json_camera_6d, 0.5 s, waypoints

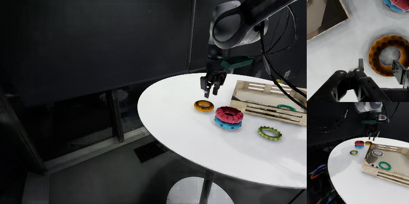R 263 -35 674, 3 88 47, -87 26 -43, 51. Camera 360, -4 -88 -47
{"arm": {"position": [0.263, -0.035, 0.674], "rotation": [0.500, 0.395, -0.771, -0.865, 0.263, -0.427], "gripper": 0.051}}

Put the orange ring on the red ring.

{"arm": {"position": [0.262, 0.006, 0.697], "rotation": [0.501, 0.394, -0.771, -0.865, 0.264, -0.427], "gripper": 0.050}}
